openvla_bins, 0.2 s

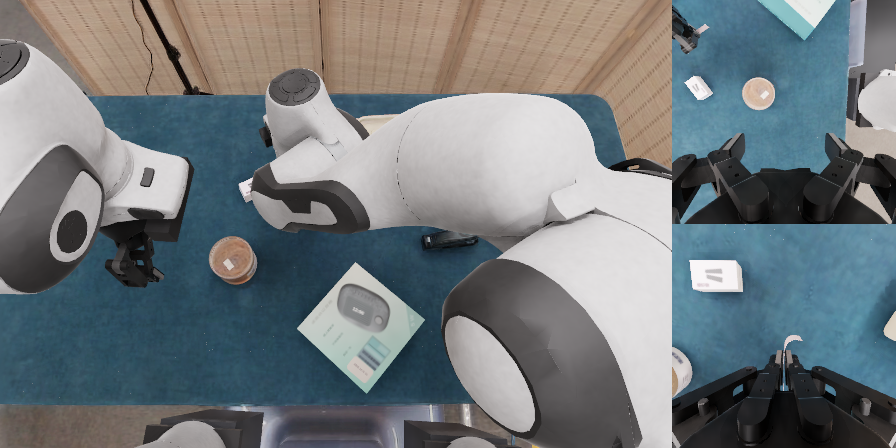R -59 -66 848, -1 35 94, 87 -45 18, 3. L -241 28 578, 1 41 91, -6 91 -41, 85. Camera 849, 0 -36 -93

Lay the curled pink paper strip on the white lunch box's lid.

129 125 123 128 128 128 0 128 128 128 128 128 128 255
